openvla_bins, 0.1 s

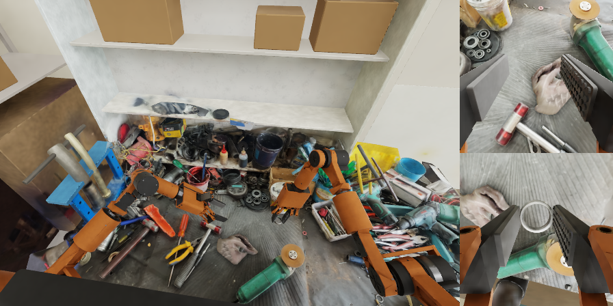R 186 251 832, -18 72 67, 98 13 13, 32. L -26 217 802, 70 45 55, 12 68 -72, 51. Base. Head 8 44. Camera 927, 0 -72 -69

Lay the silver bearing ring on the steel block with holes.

106 126 128 128 119 131 0 132 128 128 128 128 128 183 128 128 128 128 128
